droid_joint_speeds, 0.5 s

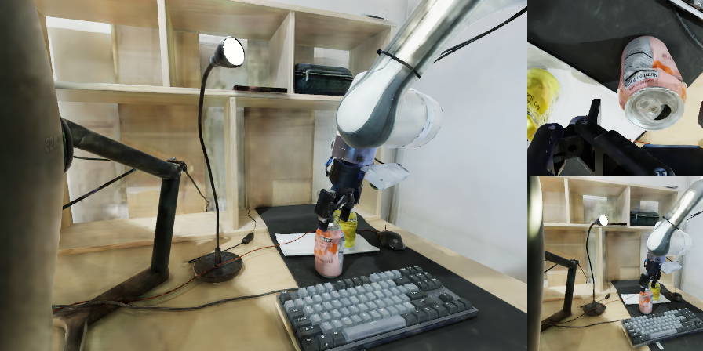R joints -11 24 21 -121 -9 156 -17, 624 127 127, 20 10 -97, -52 85 -2, 88. Camera 123 383 339, 97 -16 -16, -16 -99 0

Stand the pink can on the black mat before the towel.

[-0.01, -0.09, 0.02, -0.01, 0.06, -0.08, -0.04, 0.00]
